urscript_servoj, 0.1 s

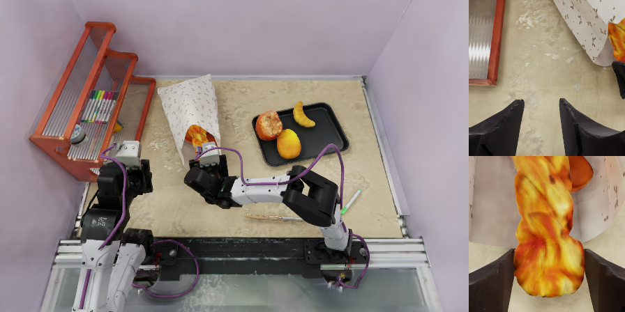R joints 69 117 74 1 49 36, 278 111 72, 87 18 -47, 20 -98 -2, 68. L joints -5 26 40 -46 -3 -3, 198 295 201, 85 -2 -53, -2 -100 0, 41. Camera -155 24 977, 47 -1 -88, -1 -100 0
servoj([1.2119, 2.0470, 1.2873, 0.0137, 0.8490, 0.6230]) # right
rq_move(70) # right
servoj([-0.0834, 0.4494, 0.7060, -0.7996, -0.0580, -0.0464]) # left
rq_move(143) # left

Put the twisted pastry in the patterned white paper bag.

servoj([1.1773, 2.0857, 1.3236, 0.0307, 0.7857, 0.5788]) # right
rq_move(182) # right
rq_move(141) # left
